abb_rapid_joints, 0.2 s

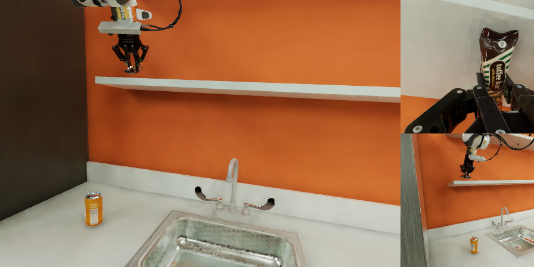R joints 16 14 -6 -77 1 117 -5, 725 135 552, 43 7 -90, -21 98 -2, 25. Camera -87 -352 453, 96 25 -16, 26 -97 5
MoveAbsJ [16.0,13.8,-6.2,-77.4,1.1,117.3,-4.7], vmax, fine, tool0;
g_MoveTo 24.8;

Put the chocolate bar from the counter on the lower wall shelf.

MoveAbsJ [15.2,15.6,-5.8,-74.3,3.1,116.1,-6.6], vmax, fine, tool0;
g_MoveTo 0.4;
